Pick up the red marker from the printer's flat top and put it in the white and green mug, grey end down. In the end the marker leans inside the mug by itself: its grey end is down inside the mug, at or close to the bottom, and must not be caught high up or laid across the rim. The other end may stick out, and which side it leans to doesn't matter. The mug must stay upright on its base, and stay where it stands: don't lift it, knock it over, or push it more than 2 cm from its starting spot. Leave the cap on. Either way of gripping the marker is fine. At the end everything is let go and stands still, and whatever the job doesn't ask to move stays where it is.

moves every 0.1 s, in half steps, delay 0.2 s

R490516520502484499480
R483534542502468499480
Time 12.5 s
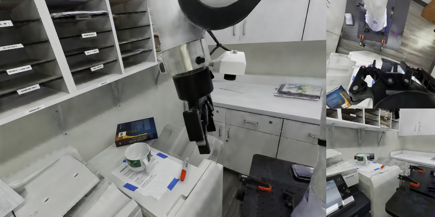C527 R517569329519597484464492407088e616477304

R475550562504456499483
R469558573503450497492
R467562573503446497500
R463560575505444496500
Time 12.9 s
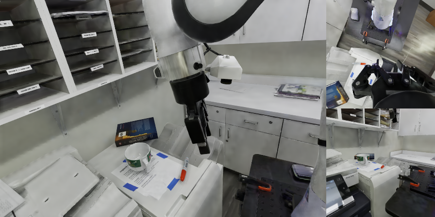C527 R515574335521597490480494402068e611475307

R463556575505444496500
R460554574505444496500
R460554574503444497500
R461556575503444497500
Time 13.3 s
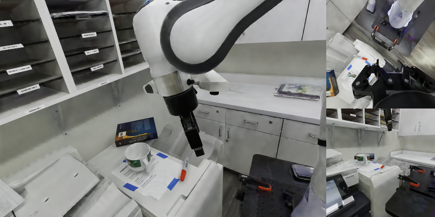C527 R511583345525597499508497400068e600472312

R461556575503444497500
R461558575503444497500
R463558575503446497500
R463558575504446499500
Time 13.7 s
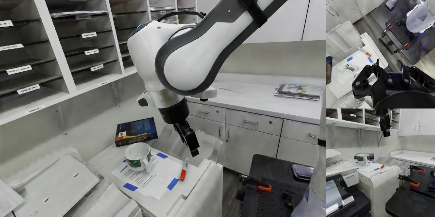C527 R507592356526596507535498406068e590470316

R463560575506444498500
R464560577506444498500
R465562576505444496500
R467562575503446497500
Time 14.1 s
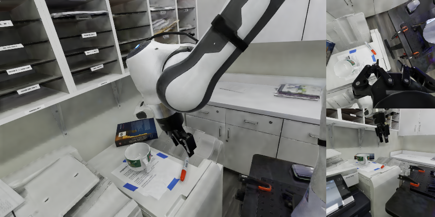C527 R503601365523596517559500419068e580471321

R467566573503446497500
R467566573504446499500
R475548556502460499500
R479546548502464499500
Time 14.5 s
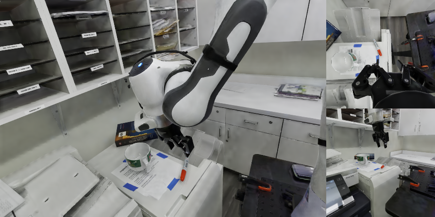C527 R499611374519595525578500438068e571472325

R478540546504464499500
R479540543504466501500
R482528534503474501500
R487528530500478500500
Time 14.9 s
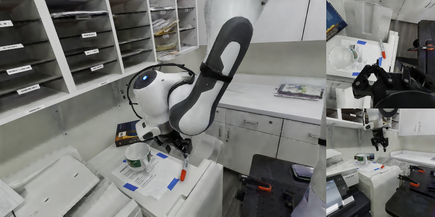C527 R497618380516594529588500452068e565474329

R488524526500480500500
R488522526503480501500
R489520523503482501500
R491518522501484502500
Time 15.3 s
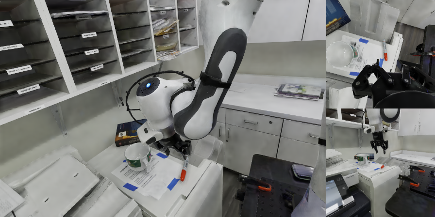C527 R496622382514594531592499461068e561476332

R490518520501484502500
R491516522501484502500
R490516520501486502500
R491510518501490502500
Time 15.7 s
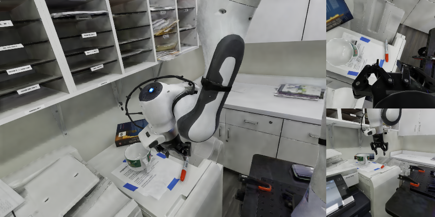C527 R496625383512594532594499467068e559477333

R491504516501492502500
R492500513501494502500
R492498513
R494498513
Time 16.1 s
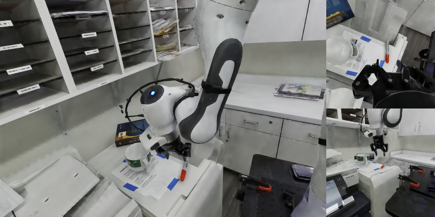C527 R496627384512594532595499469068e557478334

R494498513
R495498510
R496498508
hold
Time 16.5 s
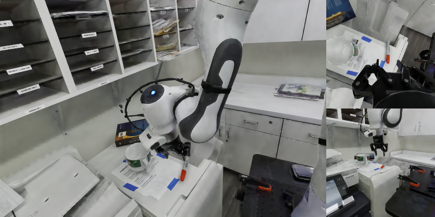C527 R495627385510594533596500471068e557478334

hold
hold
hold
hold
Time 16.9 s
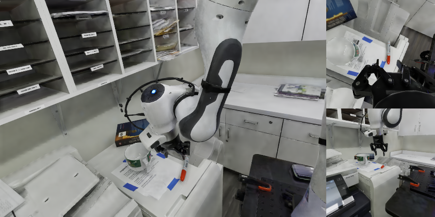C527 R495627386510594533596500471068e557478335

R513526508
R525552517500498500500
R530560519
R532574518500502500500
R527574516501502502500
R520570514
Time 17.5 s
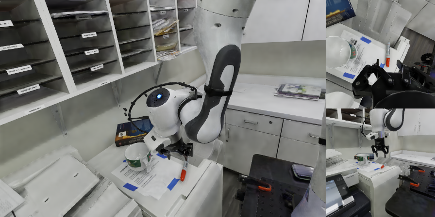C527 R499634389509594533597499475068e553481338

R510550511
R503542509
R497536510
R496532508
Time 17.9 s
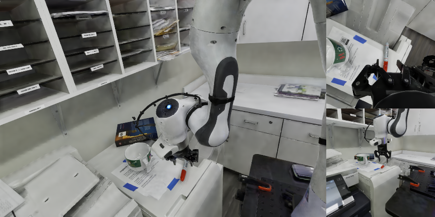C527 R502643391509594533597499476068e547485342

R498530507
R498526505
R495524504
R495520504
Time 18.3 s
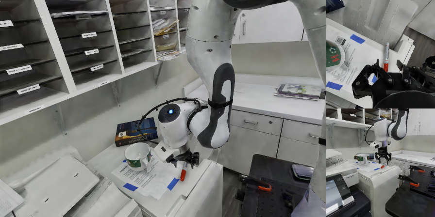C527 R503647392509594532597499476068e544488344

R495520504
R497518503
R496512501
R494506502
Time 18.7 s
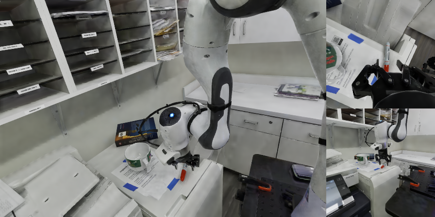C527 R503650392509594532597499476068e541490346

R494502500
R494498500
R496498499
R496498499
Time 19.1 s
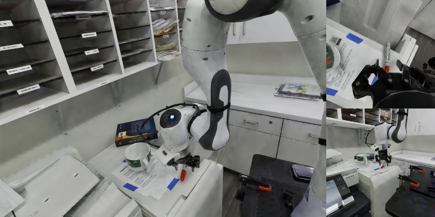C527 R503651393509594532597499476068e540491346

R496498499
hold
hold
hold
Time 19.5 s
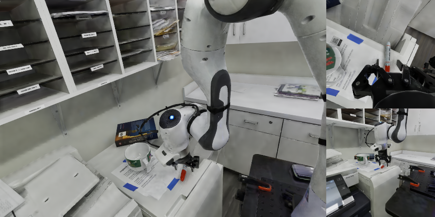C527 R502651393509594533597500474068e540491345

hold
hold
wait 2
R502500499500500500460
R502500499500500500460
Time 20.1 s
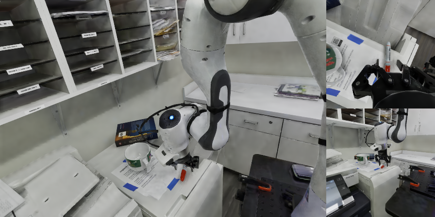C527 R502651393509594533596500474068e540491345

R500500500500500500460
R500500500500500500460
R500500500500500500460
R500500500500500500462
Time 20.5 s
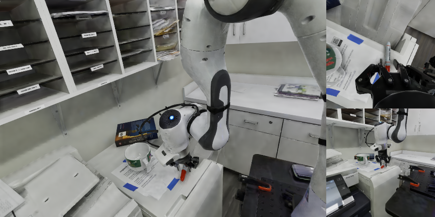C527 R502651393509594533596500474038e540491345

R500500500500500500471
R500500500500500500481
R500500500500500500481
R500500500500500500481
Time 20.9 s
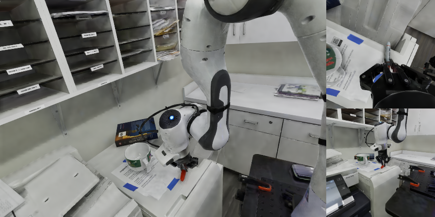C527 R502651393509594533596500474018e540491345

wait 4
R492478501496500501490
R484456502492502503490
R463432505477506508490
R452410509466508512490
R448400514459508515490
R448396514457508517490
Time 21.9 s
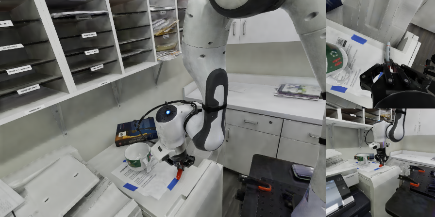C527 R496647393506597525595502469018e545489347

R445402511455506518490
R440410504454506519490
R432418501451504517490
R425424499452504519490
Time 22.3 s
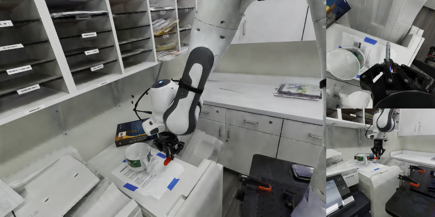C527 R486633397496600503592505460018e556485352

R417426500450504520490
R411432500449506523490
R407436501447506523490
R403438503447506525490
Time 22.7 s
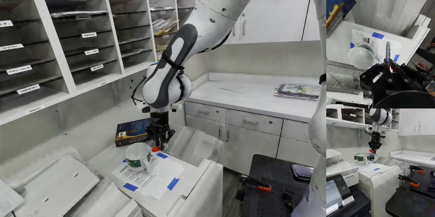C527 R476621398487598482588503453018e560486356

R399438504446506528490
R395436503446506528490
R421452498459502523490
R446470496473498518490
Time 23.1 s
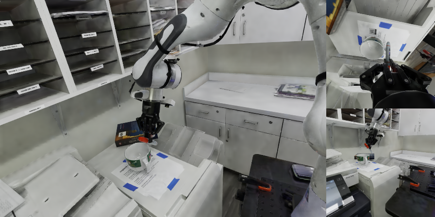C527 R464612400476589462584500446018e560490363

R468482488483494512490
R481486481489494510490
R484482480491492510490
R489482481491492510490
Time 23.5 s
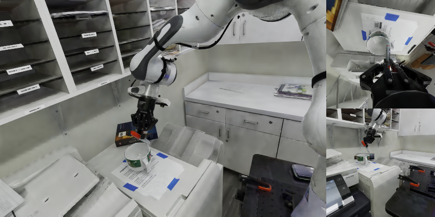C527 R459611402472585456583499445018e559495368

R493484486494494506490
R497492492495496504490
hold
hold
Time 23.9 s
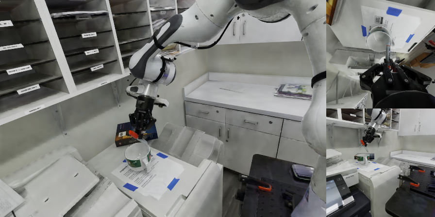C527 R457608400470582452585500447018e560495369

hold
hold
hold
hold
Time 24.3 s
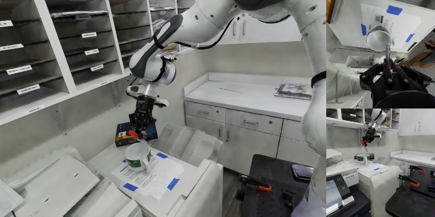C527 R457609400470582451585500448018e559496369

hold
R478518504
R454538508
R456538507
R459562510
R467580516505502496490
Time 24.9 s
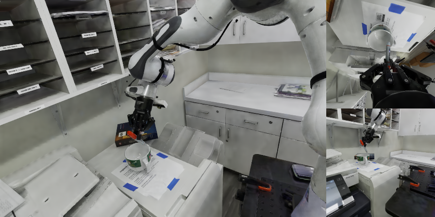C527 R453610399469581449586500448018e558498371

R474592518507504495490
R479590518509504495490
R484582514509502495490
R488556515509502497490
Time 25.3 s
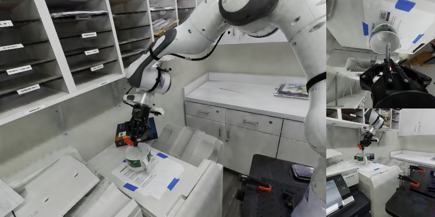C527 R450621399469580449585500448018e554505375

R491546516509502497490
R493540517509502497490
R497538516509500497490
R496538514509500497490
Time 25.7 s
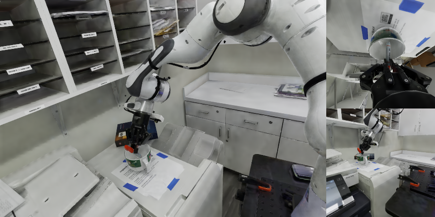C527 R449627399469580449585499447018e552509377

R496538512509500497490
R496536512509500497490
R498536511509500497490
R498536511509498497490
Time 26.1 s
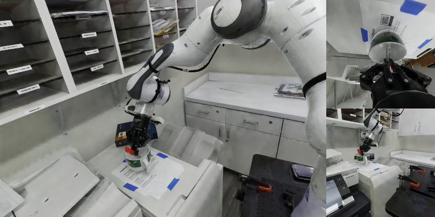C527 R448630400469580449585499447018e551511378

R498530513509498497490
R498524513510498499490
R498518513510498499490
R500516513510500499490
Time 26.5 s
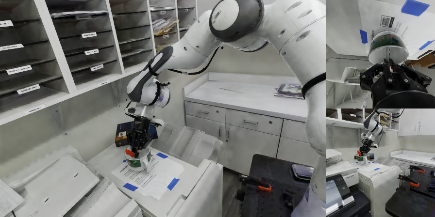C527 R448633400469580448585498447018e551513379

R500514511509500497490
R501514510509500497490
R500512506508500497490
R501508504506500498490
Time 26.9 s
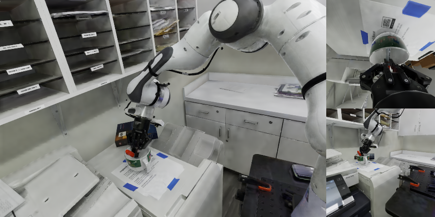C527 R448634401469581450585500447018e550513379

R503504501
R504502501
R504500499
hold
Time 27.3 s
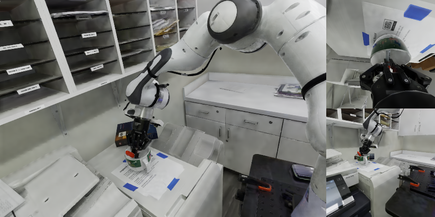C527 R448635401470582452585501448018e549513379

hold
hold
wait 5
R502496499500500500526
R502496499500500500526
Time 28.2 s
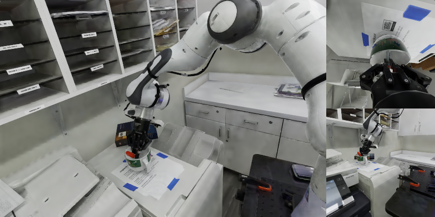C527 R448635401470582452585500447018e549513379

R502496499500500500526
R502496499500500500518
R502498499500500500509
hold
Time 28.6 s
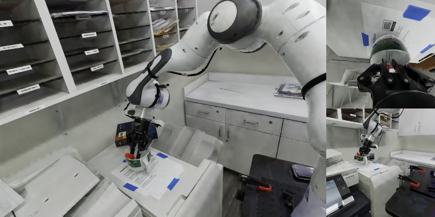C527 R448635401470582452585500447043e550513379

hold
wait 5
R507454514
R516412528
R529374545
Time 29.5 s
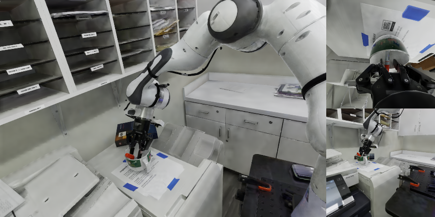C527 R448634402470582452585500447044e551511378

R542356553
R534392537
R521436518
R506476498495498498500
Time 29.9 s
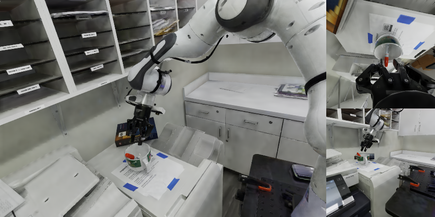C527 R453617410469583454584502446044e555505376

R496498489493496498500
R495504491494498500500
R491504499
R491502505
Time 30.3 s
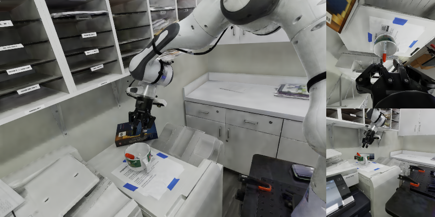C527 R454613409471583453585500447044e556503374

R492500507
R492498507
R493498505
R497498503
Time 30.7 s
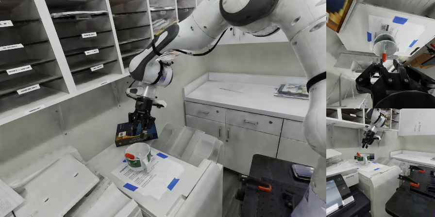C527 R454614409470582452585500447044e556503375

hold
hold
hold
hold
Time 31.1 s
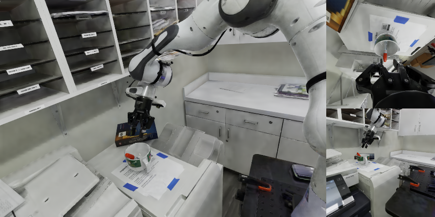C527 R453614410470582451585500447044e556504375

hold
hold
hold
hold
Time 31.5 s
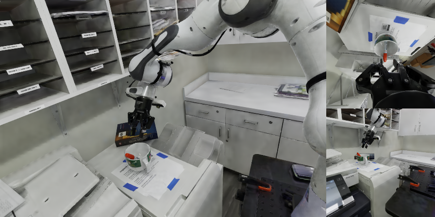C527 R453614410470582452585500447044e556504375

hold
hold
hold
hold
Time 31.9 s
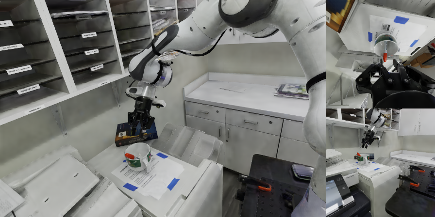C527 R453614410470582452585500447044e556504375

hold
hold
hold
hold
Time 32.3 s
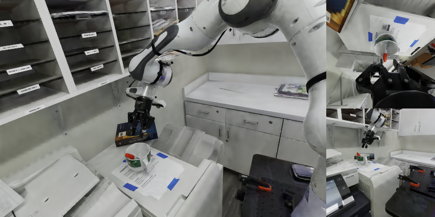C527 R453614410470582452585500447044e556504375

done
